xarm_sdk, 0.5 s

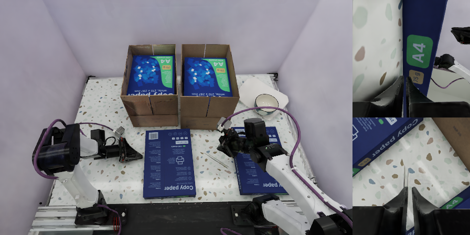R 246 -166 106, 44 65 -62, 82 -57 -2, 9. L 244 181 15, 26 -91 -33, 6 -33 94, 6. Camera -80 -1 851, 54 1 -84, 0 -100 -2
right.set_servo_cartesian([246.5, -166.1, 105.8, -177.8, -51.4, 53.3])
right.set_gripper_position(89)
left.set_servo_cartesian([243.7, 181.2, 14.8, 109.5, -1.5, 15.2])
left.set_gripper_position(55)

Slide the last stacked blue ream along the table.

right.set_servo_cartesian([241.4, -151.3, 122.7, -178.8, -62.1, 71.1])
right.set_gripper_position(1)
left.set_servo_cartesian([243.8, 179.2, 19.0, 107.7, 0.5, 16.1])
left.set_gripper_position(66)
